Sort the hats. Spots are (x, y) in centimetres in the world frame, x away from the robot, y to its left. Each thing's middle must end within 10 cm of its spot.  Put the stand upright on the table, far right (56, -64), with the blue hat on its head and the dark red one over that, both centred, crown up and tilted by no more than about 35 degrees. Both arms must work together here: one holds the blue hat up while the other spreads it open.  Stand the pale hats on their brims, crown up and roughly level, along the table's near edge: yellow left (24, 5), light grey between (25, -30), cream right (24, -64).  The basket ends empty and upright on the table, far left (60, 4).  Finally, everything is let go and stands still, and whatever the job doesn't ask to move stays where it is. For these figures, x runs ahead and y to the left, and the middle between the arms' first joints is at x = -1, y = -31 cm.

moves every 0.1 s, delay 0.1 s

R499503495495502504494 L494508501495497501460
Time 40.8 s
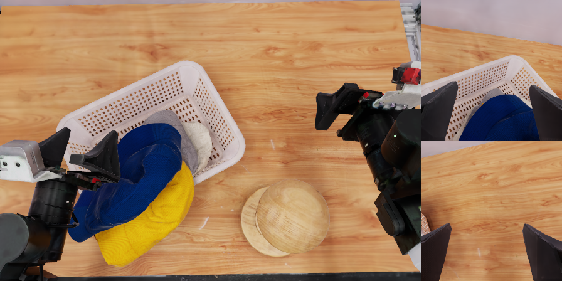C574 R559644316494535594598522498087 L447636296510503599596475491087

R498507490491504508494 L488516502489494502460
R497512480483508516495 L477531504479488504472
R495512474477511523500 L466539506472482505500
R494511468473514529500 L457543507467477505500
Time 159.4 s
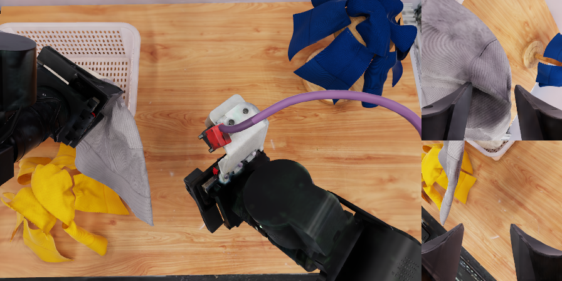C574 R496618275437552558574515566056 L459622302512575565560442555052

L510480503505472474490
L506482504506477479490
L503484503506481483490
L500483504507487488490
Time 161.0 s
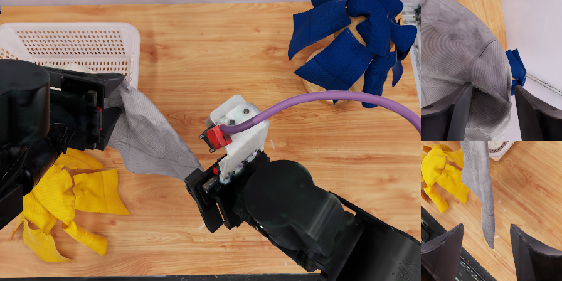C574 R496618275437551558573515566056 L464616302510567574520426564052

L501504500
L501504500
L501504500
L501504500
L501504500
L501504500
L500503500
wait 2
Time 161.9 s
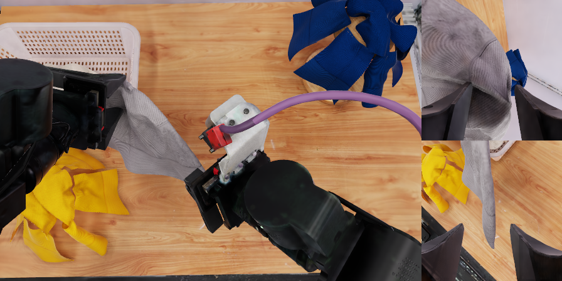C574 R496618275437551558573515566056 L464617302510567573520426565052

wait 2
R495503506499499498500
R490507512498498497500
R485510518497498496500
R482511522497498496500
R484509520498499497500
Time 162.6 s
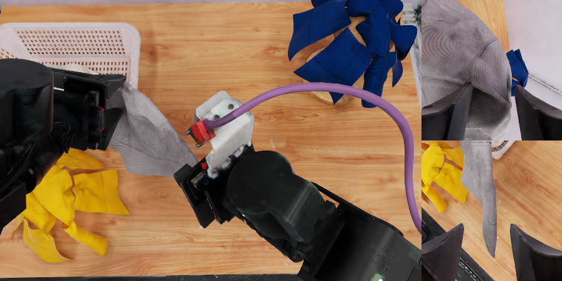C574 R492621277438554557573513567056 L464617302510568573520427565052

R487507518
R489503515
R489500515
R492496513
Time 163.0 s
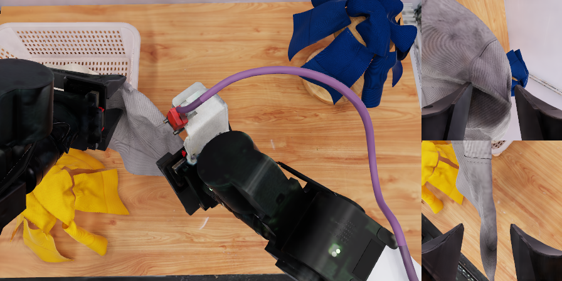C574 R488626280440558555573512568056 L464617302510568573520427565052

R495493510501500503500
R497491508501500503500
R498491507
R498491507
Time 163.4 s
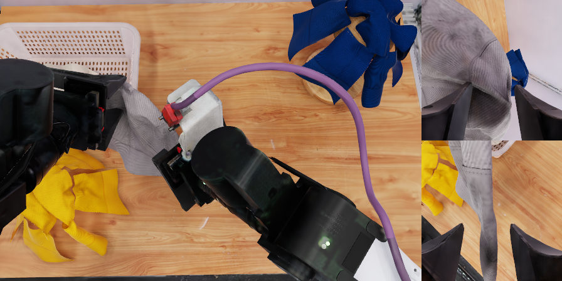C574 R487627281439558554572513568056 L464617302510568573520427565052

R498491507
R499493506
R499497503
hold
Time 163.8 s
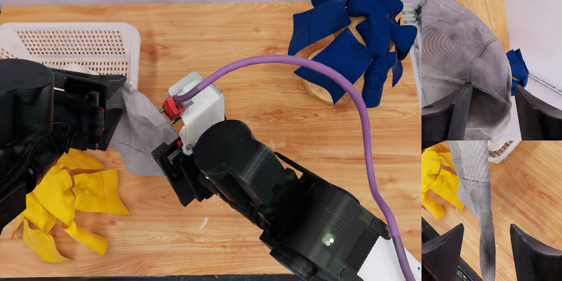C574 R486625283438556555573514568056 L464617302510568573520427565052

hold
hold
hold
hold
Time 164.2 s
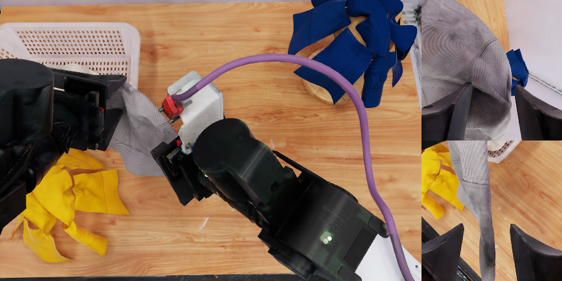C574 R486625283438556555572514568056 L464617302510568573520427565052

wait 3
R501501500500500500460
R501501500500500500460
R501501500500500500460
R502501501501501499481
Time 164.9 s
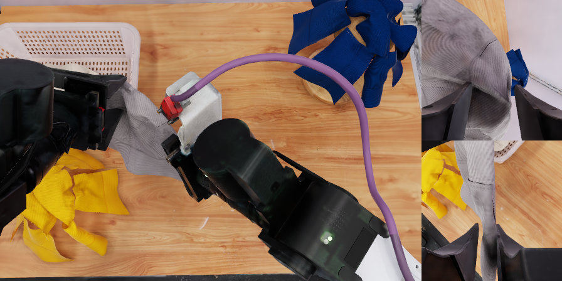C574 R485625282436556553571515569019 L464617302510568573520427565052

R504502503501502498483
R505502504501503498485
R505502504501503498485
R505502504501503498485
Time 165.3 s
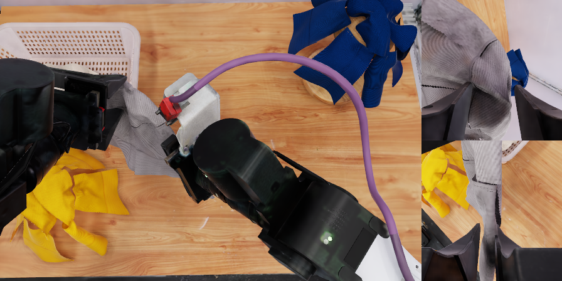C574 R485625282435556552570516570016 L464617302510568573520427565052

R505502504501503498490
R505502504501503498490
R505502504501503498490
R505502503501503498490
R505502503501503498490
R504502503501503498490
R504502503
R504502502
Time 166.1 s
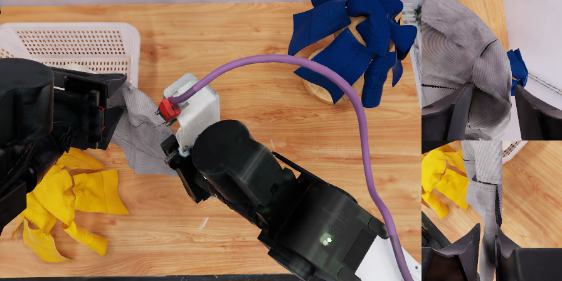C574 R485624282436555553570515570016 L464617302510567573520426565052

R504502502
R504502502
R504503502
R504503502
R503503502 L499501499
R503503501 L499501498
R503503501 L499501498499500500514
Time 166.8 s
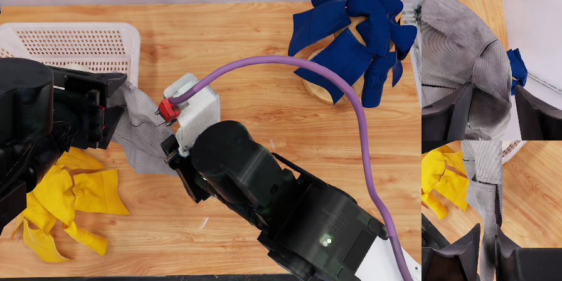C574 R485624282436555554571514569016 L465617303511567573520426564052

R503503501 L499501498499500501513
R501502500499500500486 L499501498499500501511
R487494491498493505488 L501498501
R478492484497488508488 L501495504
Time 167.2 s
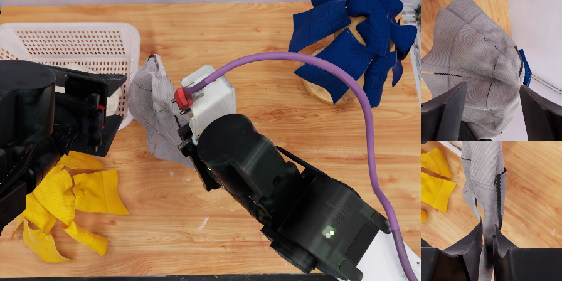C574 R492627288448558562580506560013 L464618301510569571521429567064

R476492483497488508488 L501495505503500499500
R477492484497488508490 L501496504
R480492486497489508490 L502496504
R484493490498491507490 L500489494
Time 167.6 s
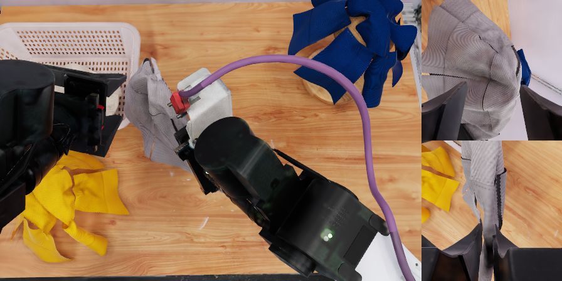C574 R490627286445558560578508563013 L464618301510569572520428566064

R488493493498494505490 L497482484
R492495495499496504490 L494475475502501501500
R495497496499497502490 L492472466
R497497498 L488481468503504506500
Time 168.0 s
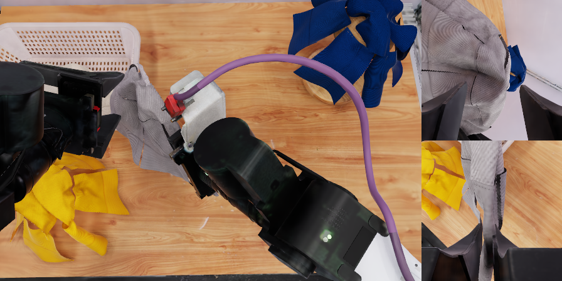C574 R487626284440557556574512567012 L464612299512566574520425563064

R499497500 L485493474504507511500
R500498501 L481509485508515519500
R501498501 L481519493512521525500
R501498501504496497490 L480526499516527531500
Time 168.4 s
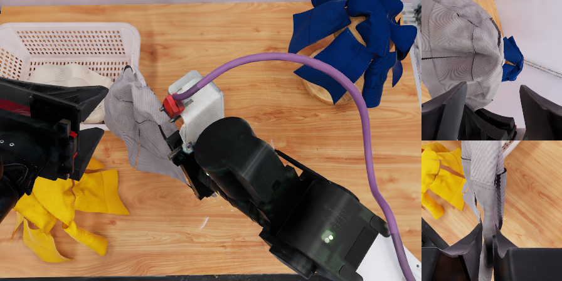C574 R486625283438556555572513568012 L461606290514561578530422555064

R502496500508492495490 L482521503521532532500
R502490500515483491490 L485516504524536533500
R502484499522475488490 L487513504526538534500
R502478499528469485490 L488512504527539534500
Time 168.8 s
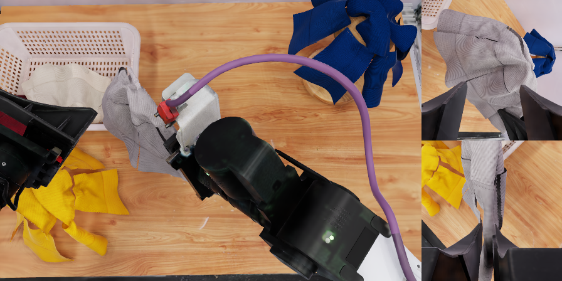C574 R486624283436556553567506574012 L452613290518553583563429532064

R504473499532465484490 L489513504528540534500
R505471499534463484490 L489514503527541534500
R506472498534462483490 L490514502528542534500
R508476497531464483490 L491514501528542534500
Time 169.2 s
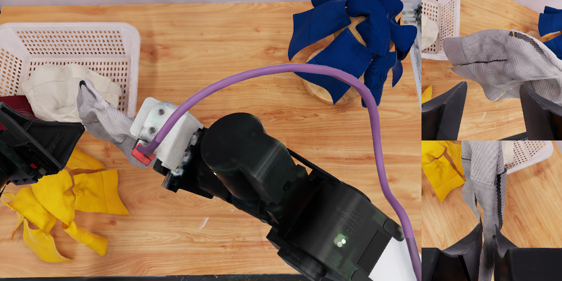C574 R485618282426550545538477589012 L445616291530542586586450494064

R508480495529466483490 L492517499527542534500
R506487494524470484490 L492518497527543534500
R506497495520475484490 L491518497527543534500
R505505496514480486490 L490522497526543534500
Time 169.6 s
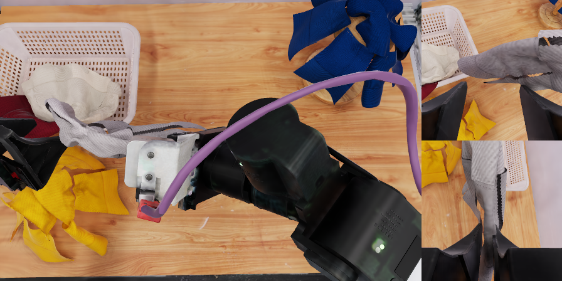C574 R486609281419546536508448585012 L439617291546534582589485456064

R505510497509485487490 L490527496524542533500
R505512498505490490490 L491527494522542532500
R505511499502494493490 L491521492523542531500
R505512499499496495490 L493515491523540528500
